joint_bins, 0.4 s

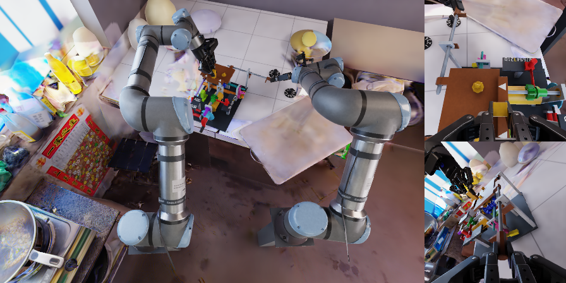R joints -100 -134 -78 -73 159 -58, 709 -317 150, 7 94 -35, 63 -31 -71, 17. L joints -95 -138 -43 -100 64 115, 734 -7 194, -22 -43 -88, -89 46 0, 21. Camera -122 18 1068, 47 0 -89, -4 -100 -2

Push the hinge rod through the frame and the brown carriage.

132 126 129 139 129 139 1 128 128 128 128 128 128 0
